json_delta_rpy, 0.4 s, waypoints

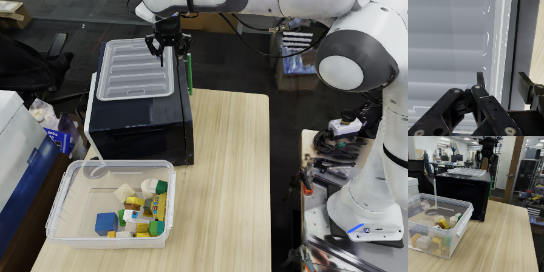R 634 -265 302, 5 5 -100, -95 -31 -7, 44. Camera 396 413 849, 11 -59 -80, -98 -18 0

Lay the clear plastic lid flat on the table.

{"arm": {"position": {"x": 0.0, "y": -5.1, "z": -30.5}, "rotation": {"roll": -2.4, "pitch": 3.3, "yaw": -1.2}}}
